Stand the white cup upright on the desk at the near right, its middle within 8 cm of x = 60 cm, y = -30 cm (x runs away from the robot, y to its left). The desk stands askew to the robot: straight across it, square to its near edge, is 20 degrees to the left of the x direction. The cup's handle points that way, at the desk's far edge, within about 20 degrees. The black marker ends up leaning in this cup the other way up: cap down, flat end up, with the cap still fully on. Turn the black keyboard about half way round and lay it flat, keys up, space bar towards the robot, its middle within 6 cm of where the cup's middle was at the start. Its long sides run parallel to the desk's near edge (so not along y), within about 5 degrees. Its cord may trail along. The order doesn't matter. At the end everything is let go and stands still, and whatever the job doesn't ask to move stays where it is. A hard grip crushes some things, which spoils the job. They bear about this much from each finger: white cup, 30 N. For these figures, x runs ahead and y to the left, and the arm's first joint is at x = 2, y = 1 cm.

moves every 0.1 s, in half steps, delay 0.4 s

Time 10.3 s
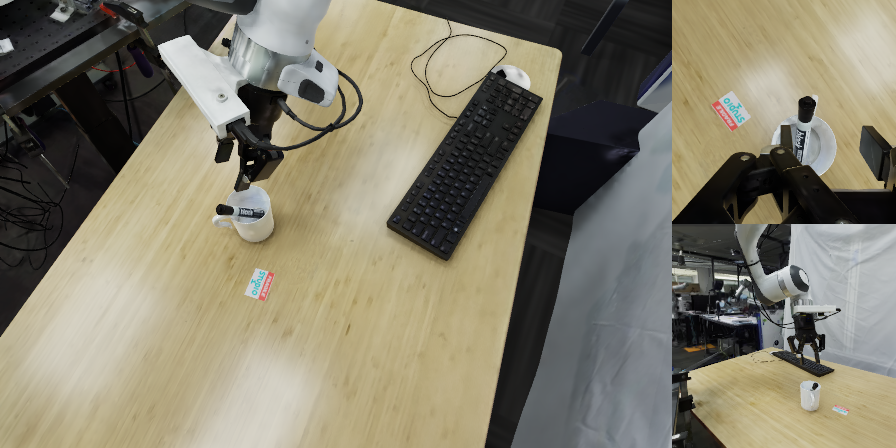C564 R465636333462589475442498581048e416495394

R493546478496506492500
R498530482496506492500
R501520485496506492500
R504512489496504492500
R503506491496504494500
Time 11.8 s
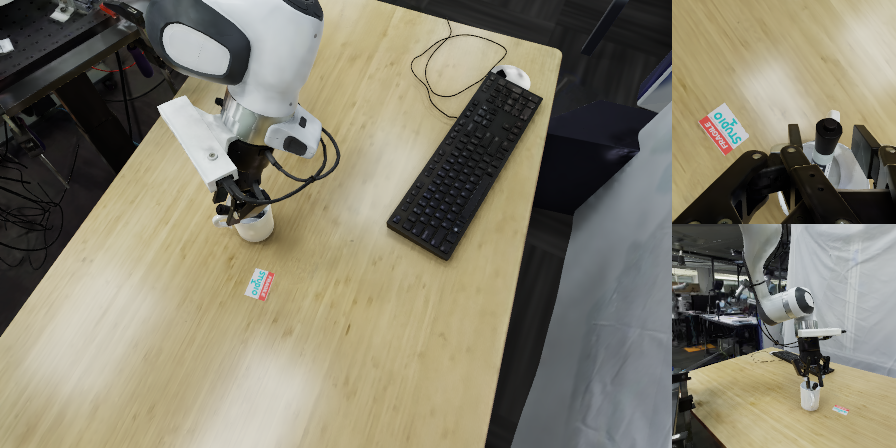C564 R460653328463590476444499583042e420506389

R499498504
R499498504
R499498504
R499498504
R499498504500500500460
R499498504500500500460
R499498504500500500461
R499498504500500500472
R499498502500500500482
R499498502500500500484
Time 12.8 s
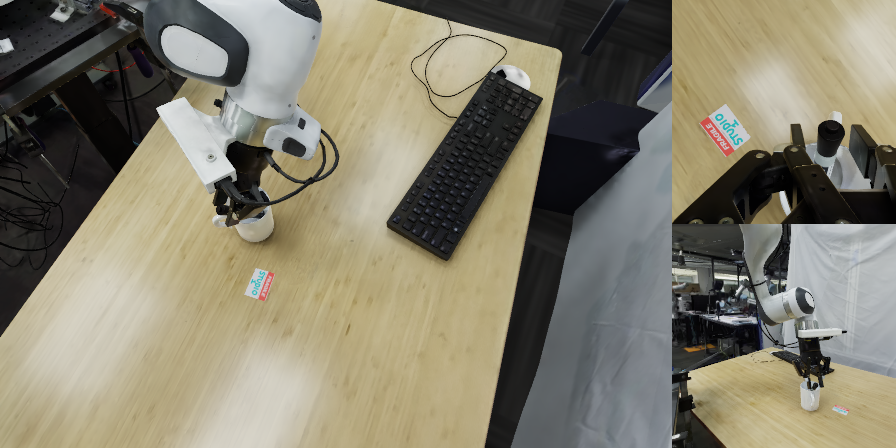C564 R460653327463590476444500583034e420506389

R499498502500500500484
R499498502500500500484
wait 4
R497490501
R496482499
R491460495
R487440489
R476414483501500498490
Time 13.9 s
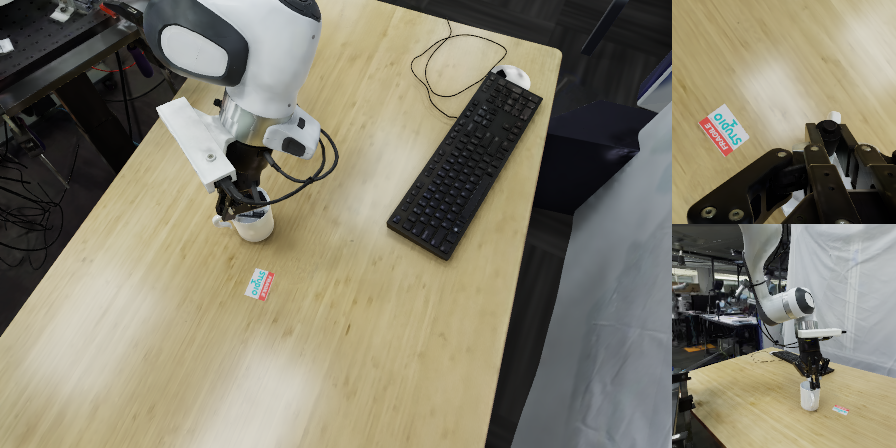C564 R460654328463590476444500583017e420506389

R464394476503500497490
R446392466510500491490
R433396461516498486490
R418430456525498473490
R410464455531498460490
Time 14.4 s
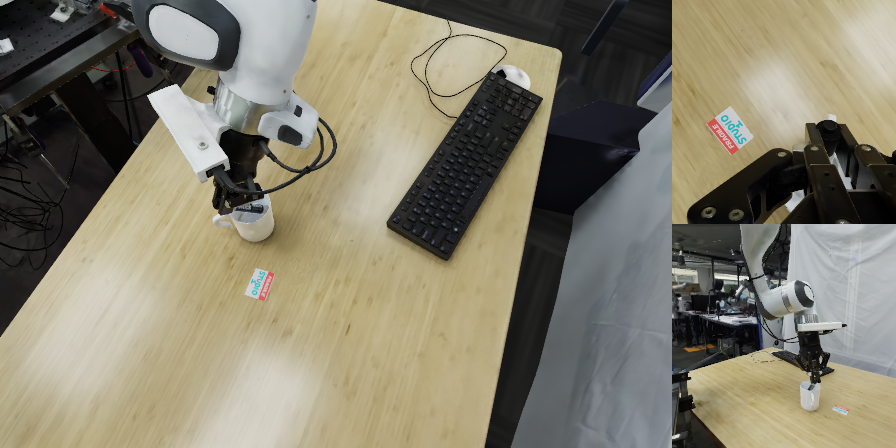C564 R459647327465590475444501583017e416500389

R401510451538498448490
R396542447542498443490
R399564444541498438490
R407576441540498438490
R429592443534498440490
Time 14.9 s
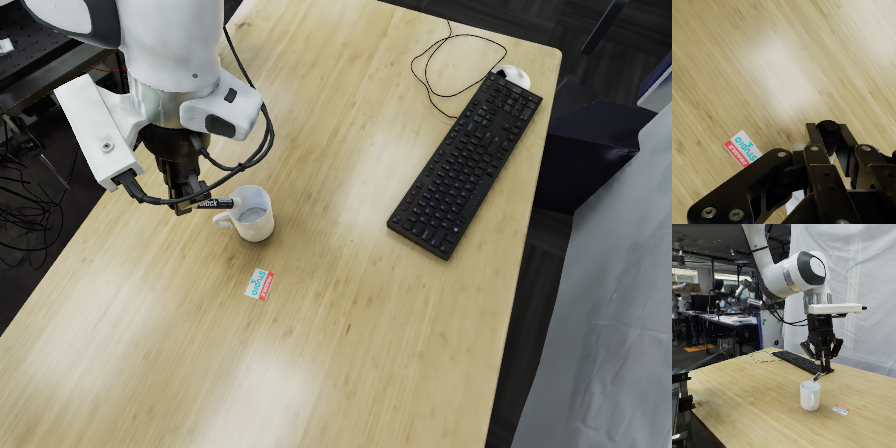C564 R448633319479597485446501584017e401487384

R449606446531500443490
R477618451525500449490
R499628455522500457490
R512624460517500464490
R517616464515500469490
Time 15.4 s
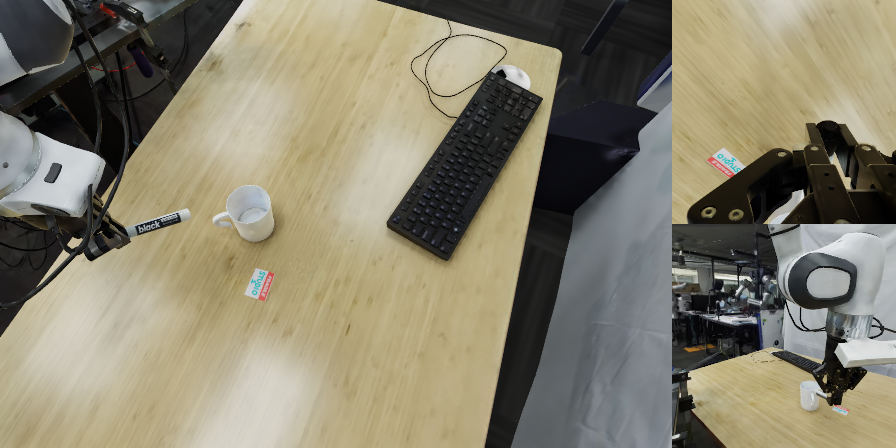C564 R425644311512599511446497584017e374491364

R520596467511500474490
R518578468509500480490
R515558471505500485490
R511544474504500489490
R509534480503498491490
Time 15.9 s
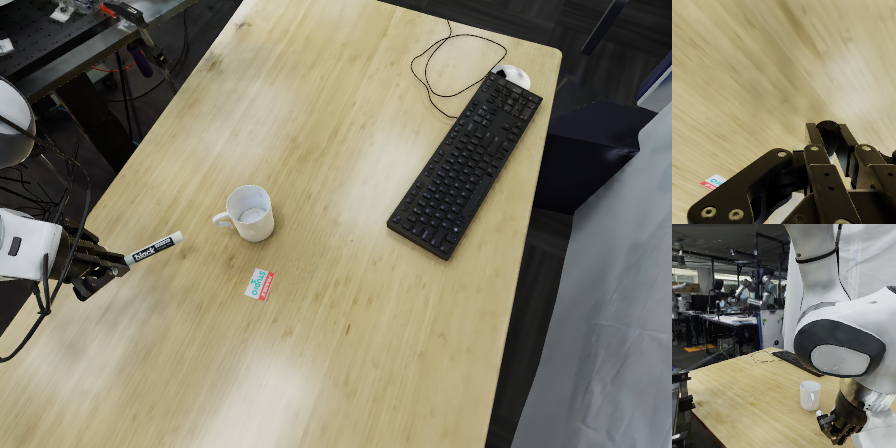C564 R420663308532592522446498584017e357510350

R507528481503498491490
R504524482503498492490
R502522484503498492490
R501520485503498492490
R501518485503498492490
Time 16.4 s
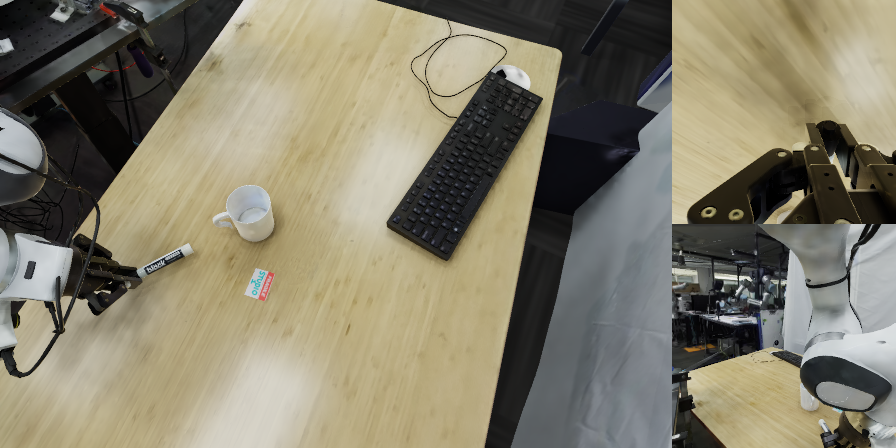C564 R422671306536590523447499585017e355520346

R501518485504498495490
R501516485504498495490
R500516487502498494490
R500514487
R499512491
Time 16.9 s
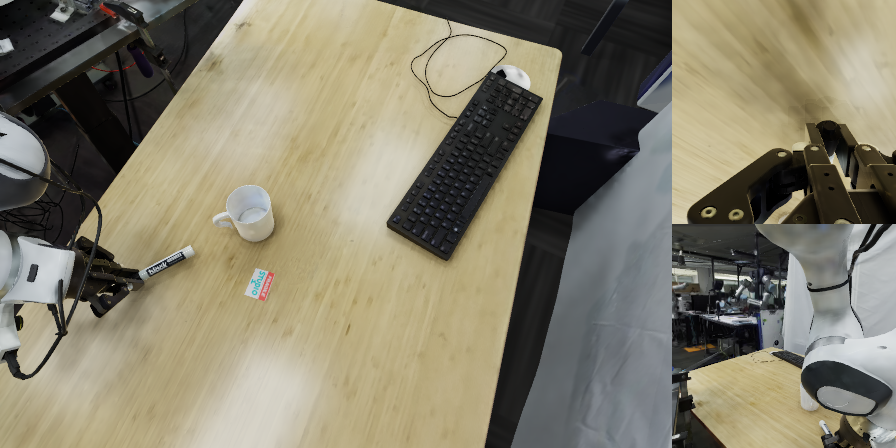C564 R422673306536590523447499585017e355522346

R498508495
R497502497
hold
R497496501
R497496501
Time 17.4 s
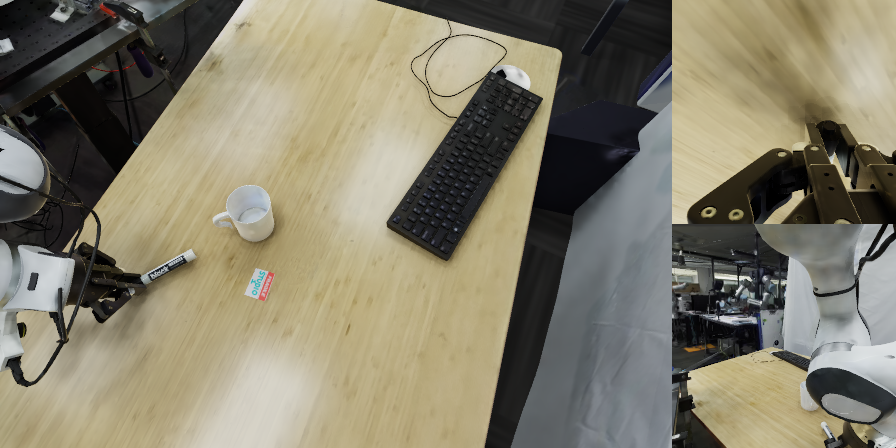C564 R422675305538589525446500584017e355524345

R499496504
R499496504
R499496504
R499496504
R499496504
R499496504
R499496504502500501530
R499496504502500501530
R497496501502500501529
R497496501500500500519
R498496499500502500509
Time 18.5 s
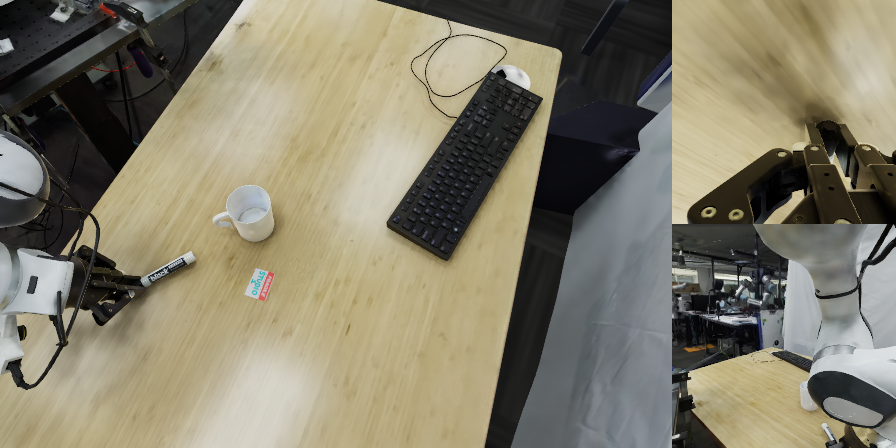C564 R422675304539589525446500584017e355525345

hold
hold
hold
hold
hold
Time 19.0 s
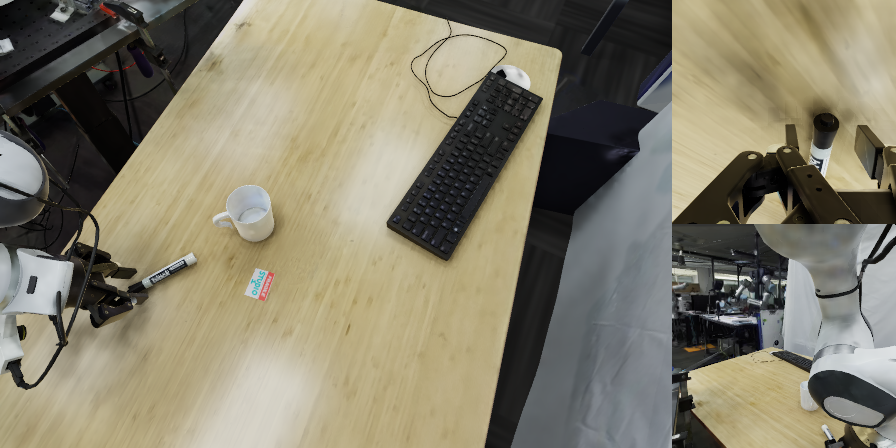C564 R422675304539589525446500584046e355525345

hold
hold
R504496501497500503500
R508494503495500507500
R518488509490500516500
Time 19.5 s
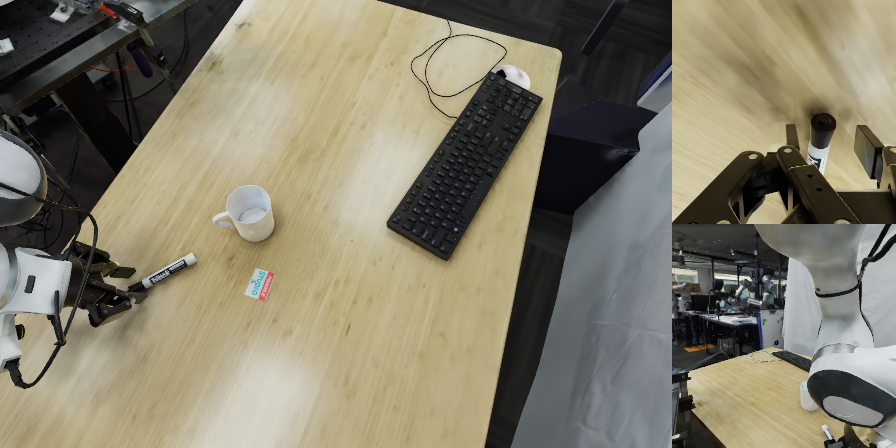C564 R422675305539589525446500584046e355524345

R528484512484500526500
R539486521475500540500
R547484528466500552500
R556486533461498560500
R562484533457498565500
R563484527456498563500
R558488521456498558500
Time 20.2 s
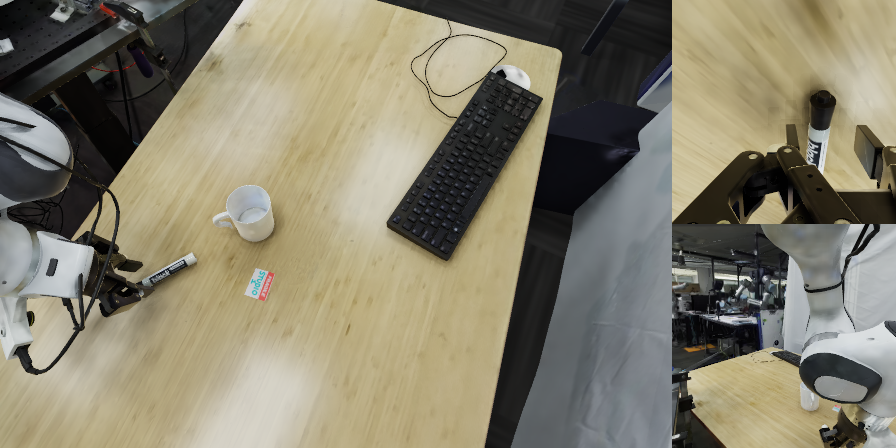C564 R425673307529594519447499585046e366519349

R547498513461498548500
R531510507469498538500
R515522495480498525500
R502534482488498517500
R499538474492496510500
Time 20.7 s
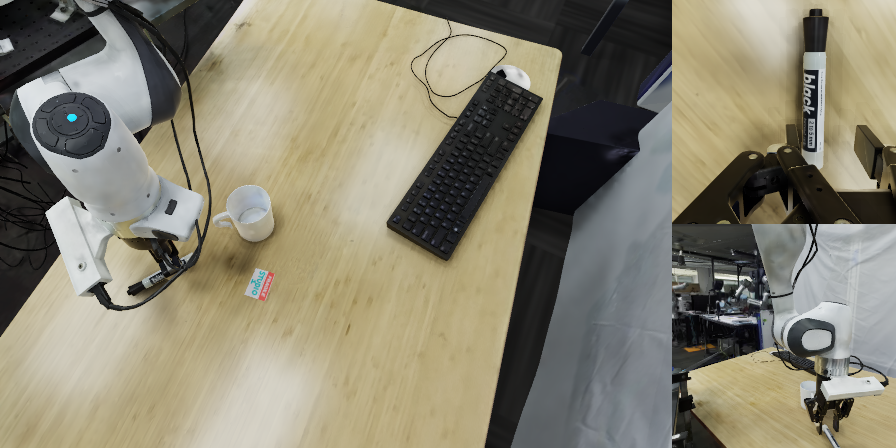C564 R437671316492600498447498585046e406512368

R501536473494496506500
R508532477494496504500
R515530482495496502500
R519526483495496502500
R519524483495496502500
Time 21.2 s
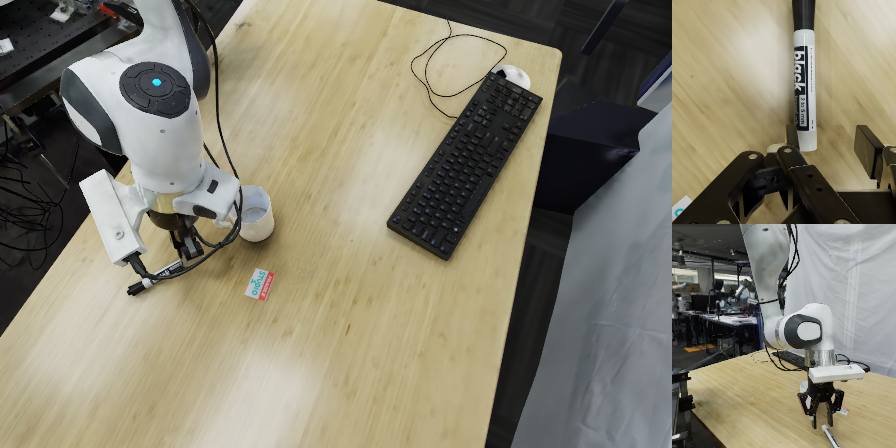C564 R438672318479597489448498585046e419514381

R518522485495496502500
R518522485495494502500
R517522487495494502500
R517522487495494502500
R515520488
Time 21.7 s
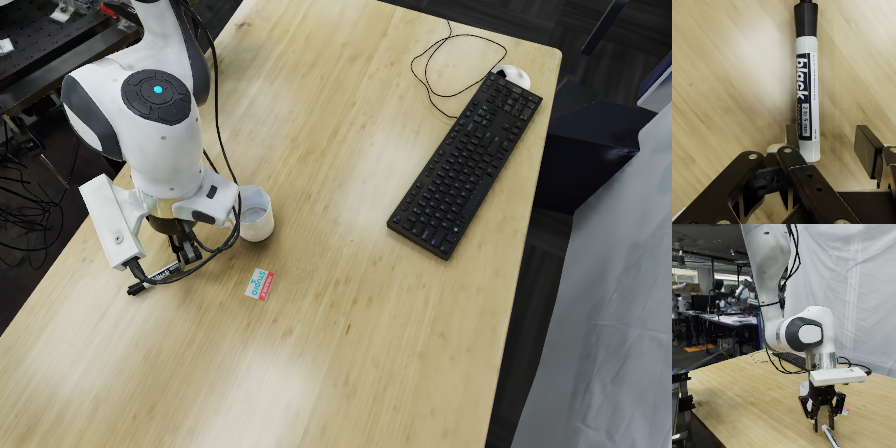C564 R437673317479597489448498586046e419515380

R512514491
R508508495
R505502498
hold
R497494501
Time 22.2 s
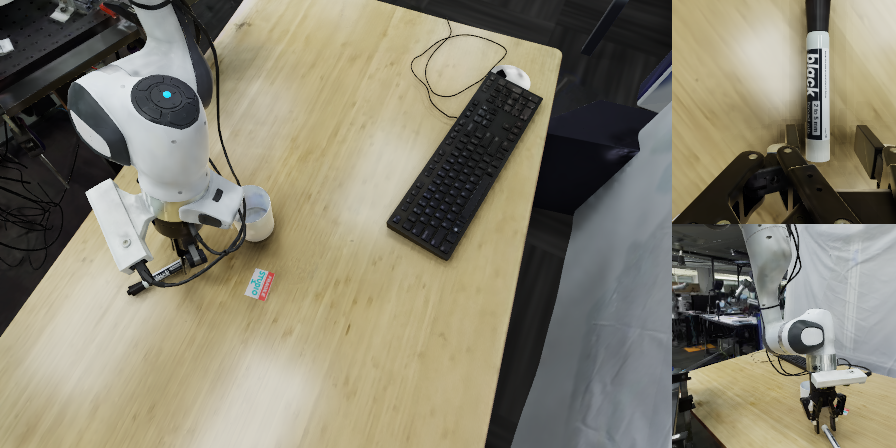C564 R439675316478597487447499585046e420518380

R497494501
R497496503
R497496503
R499496504
R499496504
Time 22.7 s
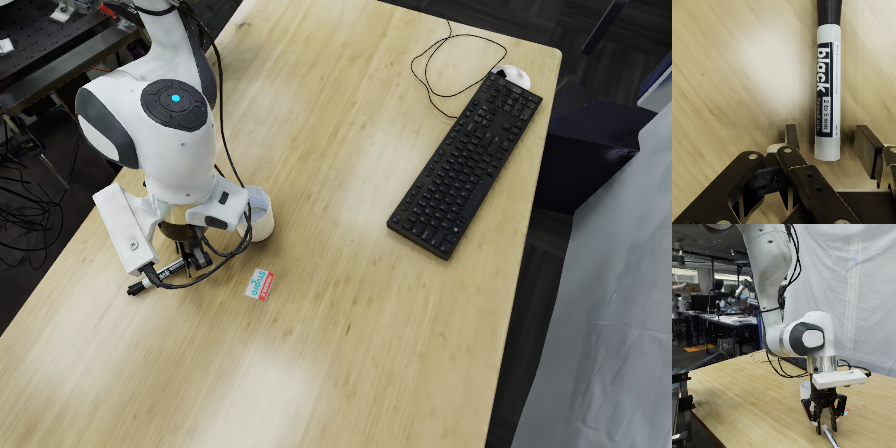C564 R440676315478596486446500584046e421519380

R499496504
R499496504
R499496504503502499460
R499496504503502499460
R499496504503502499460
R499496504503500499468
R499496504503500499478
R499496504503500499483
